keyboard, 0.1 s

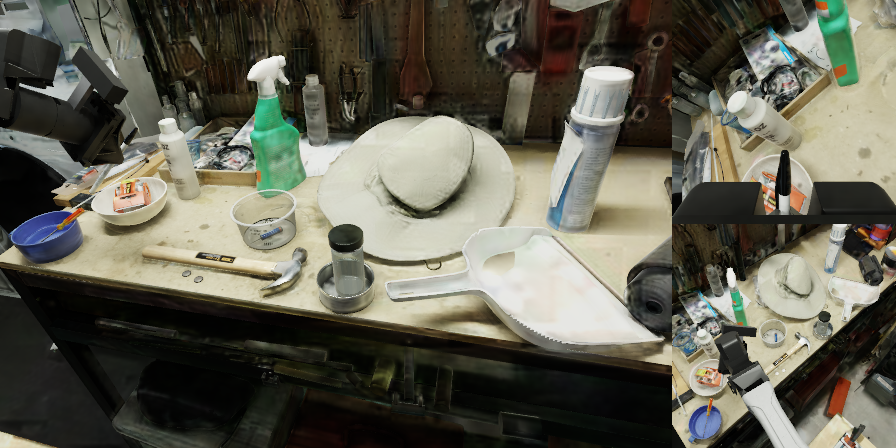R -402 304 655, 31 60 74, 63 45 -63, 6. Camera 468, -4 58 81, 100 8 0

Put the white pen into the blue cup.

> a9 f1 w1 q1 x6
